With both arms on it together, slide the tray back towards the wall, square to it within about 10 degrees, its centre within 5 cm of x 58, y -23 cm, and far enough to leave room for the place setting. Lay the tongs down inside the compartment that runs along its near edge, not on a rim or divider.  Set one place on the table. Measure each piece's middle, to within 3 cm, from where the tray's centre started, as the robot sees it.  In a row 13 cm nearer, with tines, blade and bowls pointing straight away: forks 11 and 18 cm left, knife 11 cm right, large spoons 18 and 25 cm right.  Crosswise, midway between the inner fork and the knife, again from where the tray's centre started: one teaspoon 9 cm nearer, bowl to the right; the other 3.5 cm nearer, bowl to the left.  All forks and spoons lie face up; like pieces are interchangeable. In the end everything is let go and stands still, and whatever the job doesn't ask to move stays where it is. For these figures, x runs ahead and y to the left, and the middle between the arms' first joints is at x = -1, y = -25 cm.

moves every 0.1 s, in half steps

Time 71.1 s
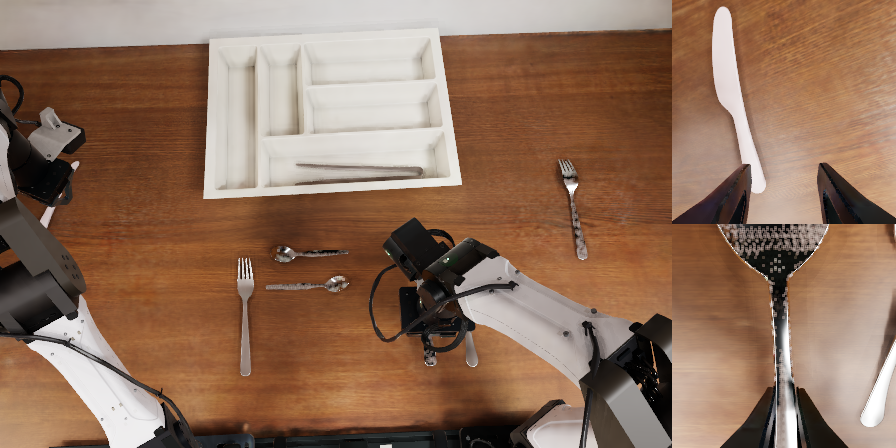C569 R535718293500600497600501502012 L383710343497600502594504466039

R500520500503492497490 L457508507498486501500
R500516500503494497490 L460508505498486501500
R500508500 L467508501498490501500
R498506501504496499490 L469508500498490501500
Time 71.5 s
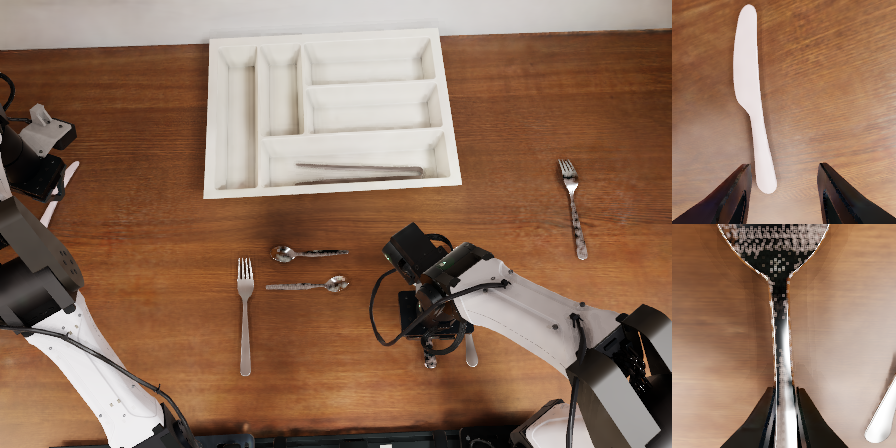C569 R535721292500600497600500503012 L380710344496600502595504469039

R497508503504496499490 L467508501498490501500
R498512501 L464508504501488502500
R500510500 L466510500498488501500
R498504501 L472510497498490501500
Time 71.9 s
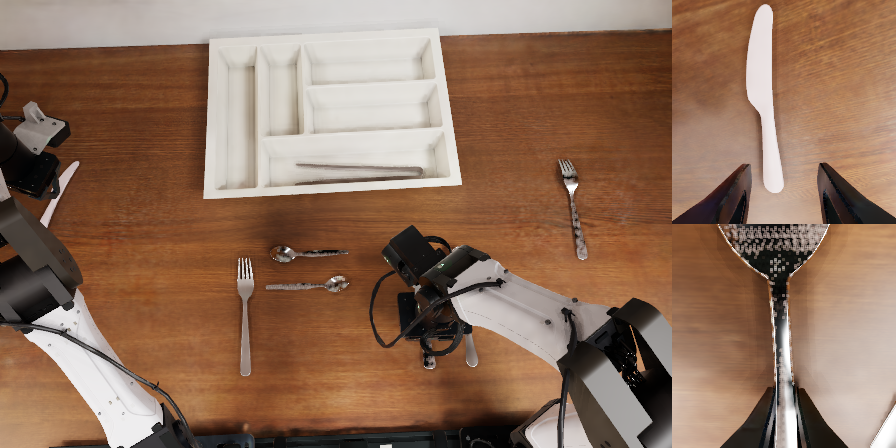C569 R535723292500600497600500504012 L378710345496600502596504471039

L477510498498492501500
L479510497500494500500
L479508497
R498498501 L481510495
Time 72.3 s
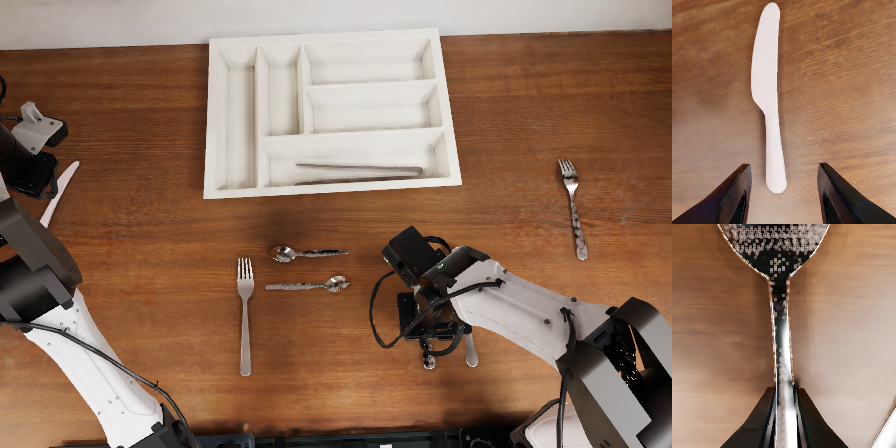C569 R535724292500600497600500504012 L376710345496600502596505473039

R498498501 L485508497
L492504499
R500496503
R500496503
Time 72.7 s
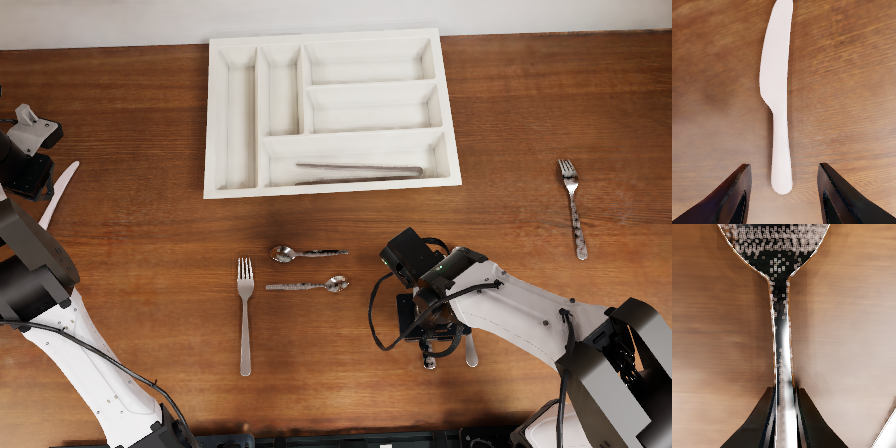C569 R535724292501600498600499505012 L375711345496600502597505474039

R500496503
hold
hold
hold
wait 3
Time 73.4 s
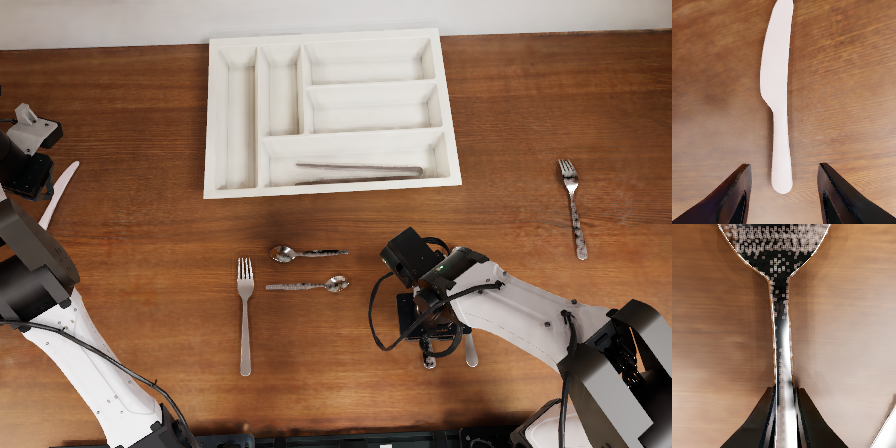C569 R535723292501600498600499505012 L375711345496600502597505474039

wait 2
L499526498
L496544498
L499558493
L503558485495498497500
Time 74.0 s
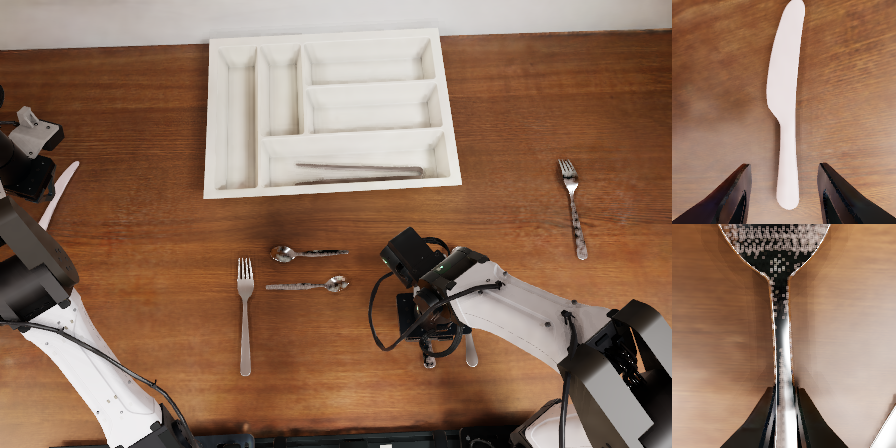C569 R535723293501600498600499505012 L373715346494600504597506475039

L504552486495500497500
L507538486495500497500
L507536486495500497500
L505534488495500497500
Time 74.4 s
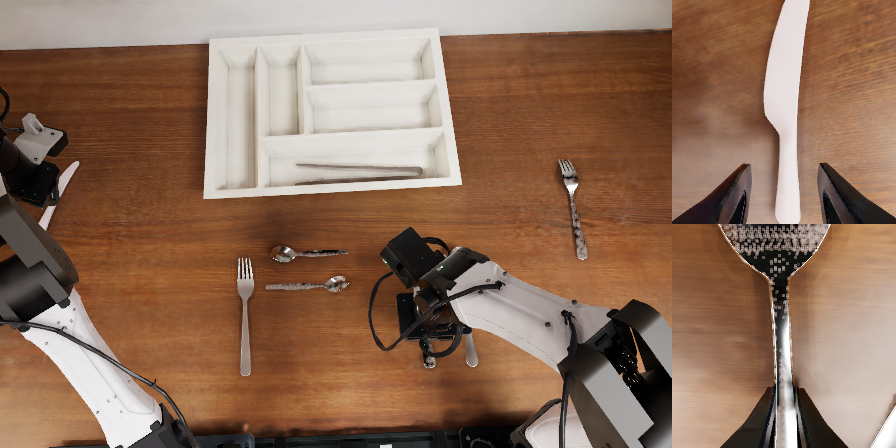C569 R535723293501600498600499505012 L373719346495600503597506475039

L507536486495500497500
L507538486495500497500
L507538486495500497500
L507538486495500497500
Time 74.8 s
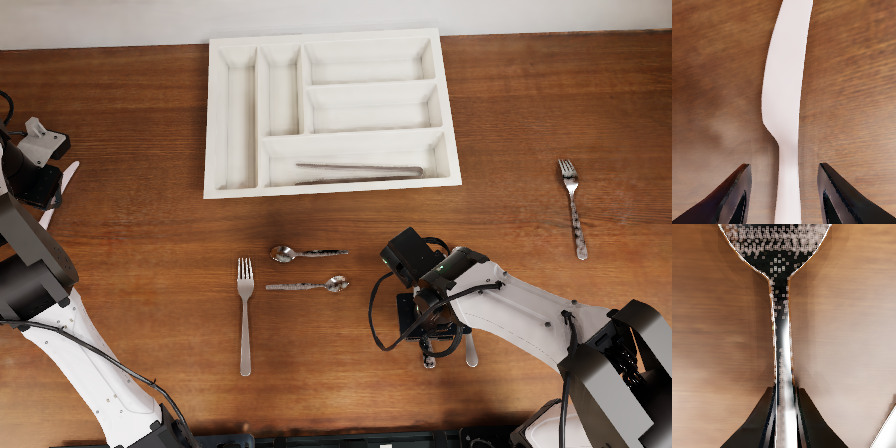C569 R535723293501600498600499505012 L373722346495600503597506475039

L507534486495500497500
L507528486495500497500
L507522486
L507520486
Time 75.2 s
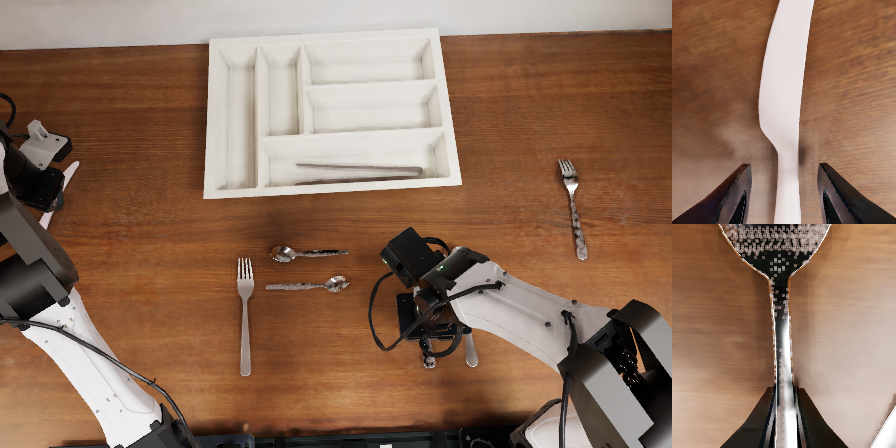C569 R535723293501600498600499505012 L373724345495600503597506475039

L505518488
L507518486
L505512491
L503508495
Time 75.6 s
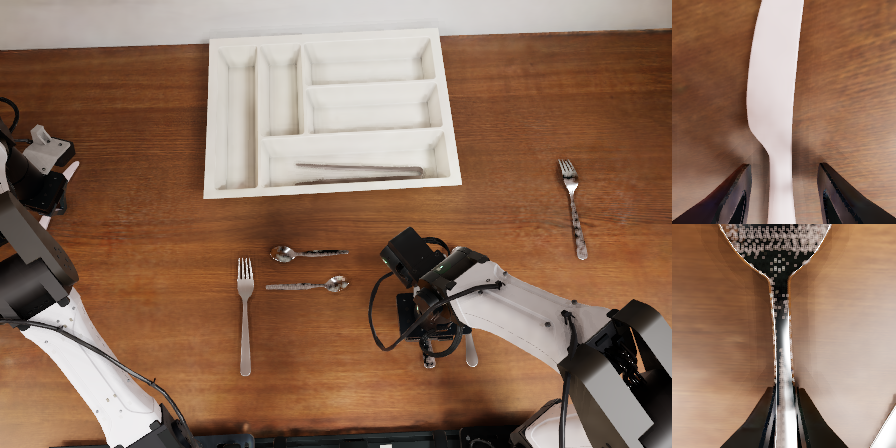C569 R535723293501600498600499505012 L374726344496600501597504475039

hold
L502502499
R500500500500500500525 L502502499500500500462
R500500500500500500525 L502502499500502500462
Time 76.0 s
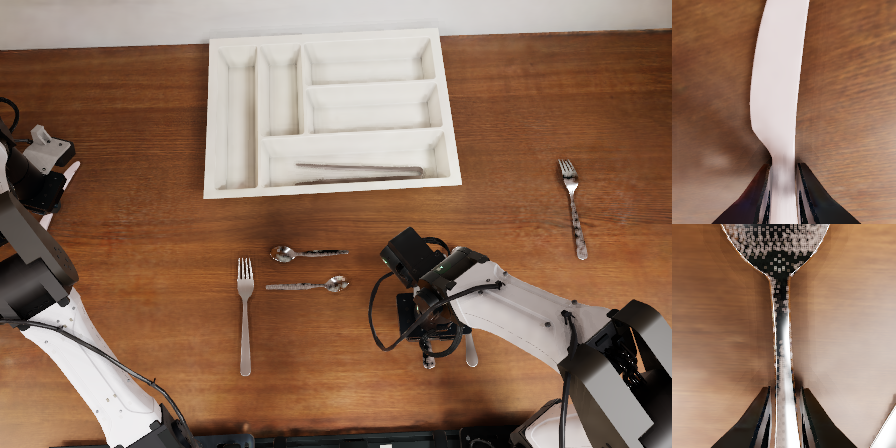C569 R535723293501600499600499505027 L374726344496600501597504475014

R500500500500500500518 L500502497498502501485
L500502497498502501489
L500502497498500501489
L500502497498500501489
R500456500 L500458497
R500410500 L500412497
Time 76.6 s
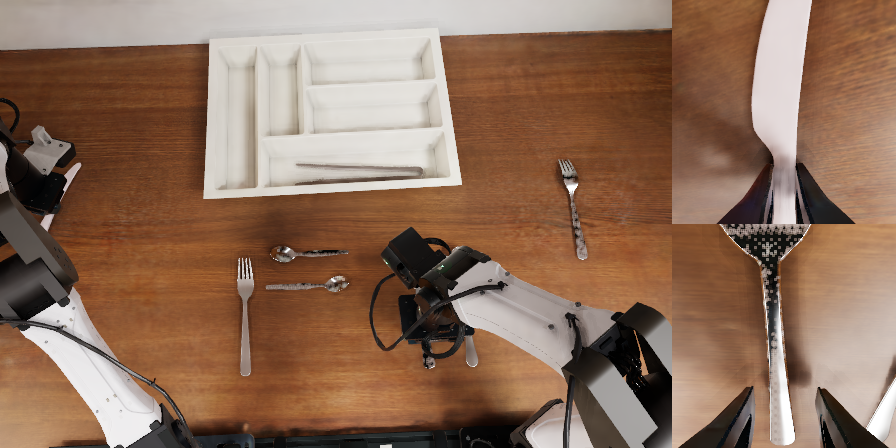C569 R536720290503600495600497505036 L375725342498600498597501475013

R508404522507500505500 L517394499
R517426543511502507500 L526390512512500508490
R533454537 L542398504511500507490
R542470535 L559394496511498507490
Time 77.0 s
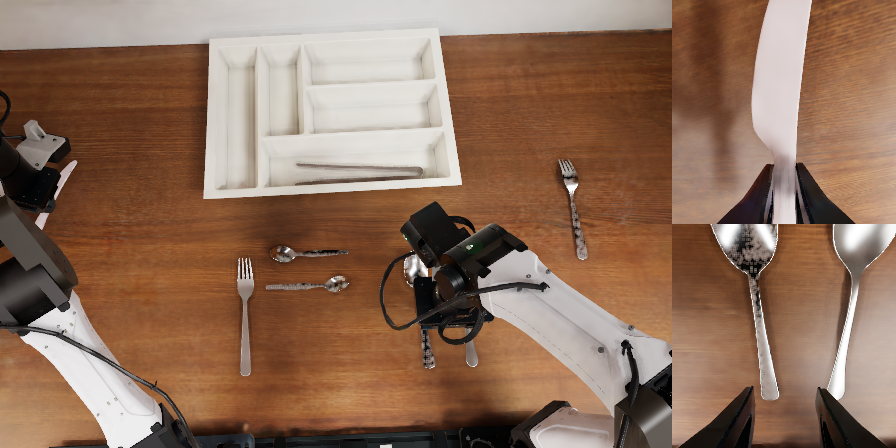C569 R540708295501600498600499503036 L378715340498600497597501477013

R547474541504496502500 L571396495509498505490
R541480536504494502500 L563412497509498505490
R546486537504494502500 L566426495508496504490
R554490543501494502500 L575438487507494505490
